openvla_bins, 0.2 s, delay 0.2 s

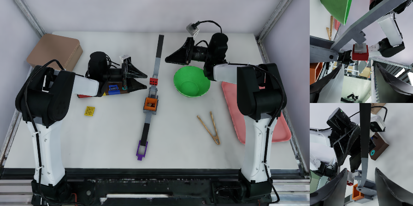R 55 -182 727, -98 -17 6, 9 -18 98, 38. L -43 -89 717, 99 -2 12, 7 -70 -72, 49. Camera 715, 2 -44 -90

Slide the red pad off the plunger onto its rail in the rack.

124 129 128 128 128 128 108 134 127 128 130 128 128 138
